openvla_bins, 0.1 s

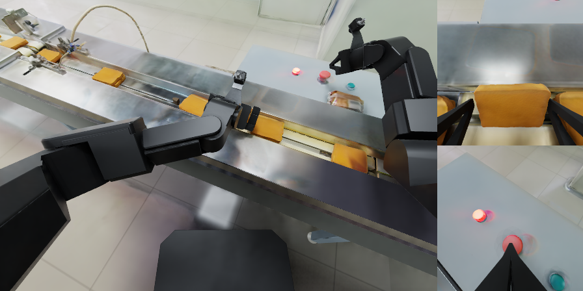R 395 -278 612, -20 -22 96, 96 -25 14, 0. L 54 -107 553, 27 -22 94, 92 34 -19, 99. Base. Camera 458, 0 -51 -86

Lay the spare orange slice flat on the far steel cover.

128 128 128 128 128 128 0 128 128 128 128 128 128 224 128 128 128
